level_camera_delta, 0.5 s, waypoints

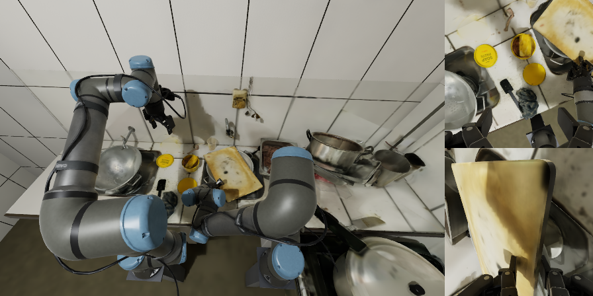R -2 923 516, 47 67 57, -62 71 -33, 33. L -276 541 590, 0 100 1, 90 0 -44, 88. Camera 984, 1 75 67, 100 -1 0

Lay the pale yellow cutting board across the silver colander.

R502508498499501499467 L499500500501499500500
